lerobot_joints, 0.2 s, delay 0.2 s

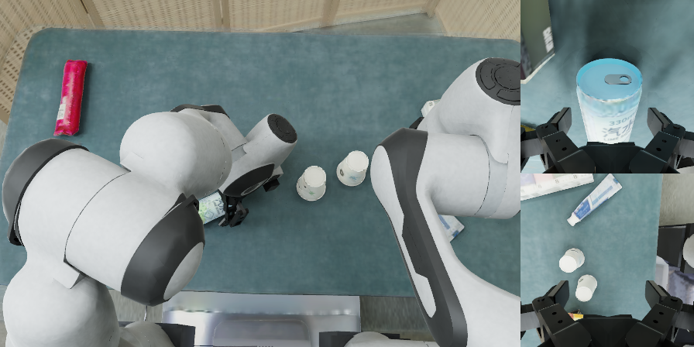R joints -1 -41 -1 -153 0 112 44, 329 -257 327, 0 1 -100, -100 1 0, 85. L joints -28 19 -2 -140 21 131 -31, 337 114 31, -24 44 -86, -88 -48 0, 85. Camera 51 -1 1100, 33 1 -94, 5 -100 1
{"right_j1.pos": -0.8, "right_j2.pos": -41.4, "right_j3.pos": -1.0, "right_j4.pos": -152.7, "right_j5.pos": 0.1, "right_j6.pos": 111.6, "right_j7.pos": 44.0, "right_grip.pos": 100, "left_j1.pos": -28.0, "left_j2.pos": 18.8, "left_j3.pos": -1.5, "left_j4.pos": -140.2, "left_j5.pos": 21.3, "left_j6.pos": 130.8, "left_j7.pos": -31.2, "left_grip.pos": 100}

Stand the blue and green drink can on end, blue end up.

{"right_j1.pos": -0.8, "right_j2.pos": -41.4, "right_j3.pos": -1.0, "right_j4.pos": -152.7, "right_j5.pos": 0.1, "right_j6.pos": 111.6, "right_j7.pos": 44.0, "right_grip.pos": 100, "left_j1.pos": -27.9, "left_j2.pos": 18.4, "left_j3.pos": -1.6, "left_j4.pos": -140.5, "left_j5.pos": 21.3, "left_j6.pos": 130.6, "left_j7.pos": -31.1, "left_grip.pos": 100}
